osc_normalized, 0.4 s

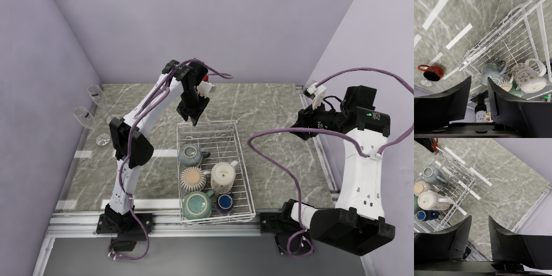R 268 -300 291, 61 52 -60, 64 -76 -1, 41. L 356 57 200, 14 -17 -98, -58 -81 6, 42. Camera -119 10 854, 51 -2 -86, -1 -100 1

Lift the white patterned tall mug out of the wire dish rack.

[0.000, 0.000, 0.000, 0.000, 0.000, 0.000, 0.05, -0.442, -0.537, 0.165, -0.133, -0.110, -0.162, 0.11]
